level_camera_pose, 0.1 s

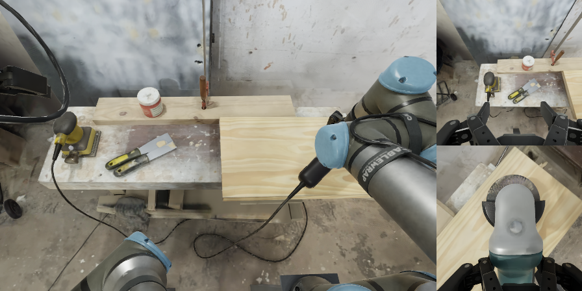R 377 599 351, 13 98 12, 66 0 -75, 65. L -342 326 291, -2 87 49, 100 1 2, 88. Camera 751, 1 87 50, 100 -2 0
R594650338513598512566500425065 L414581323498587549600501502088

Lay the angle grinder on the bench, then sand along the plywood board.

R592650339513598512567500426025
